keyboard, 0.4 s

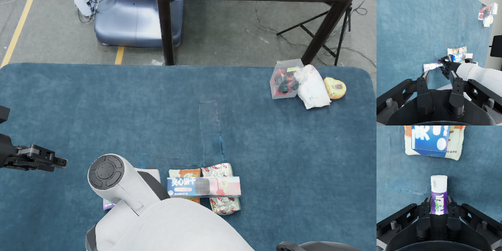R -150 819 119, -1 100 0, 13 0 -99, 31. L -308 610 162, 58 81 0, 81 -58 1, 45. Camera 867, 1 92 39, 100 -1 0

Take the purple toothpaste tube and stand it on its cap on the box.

R> d57 r79 w18 k1 e2 j12 x31 L> d69 r8 w6 l4
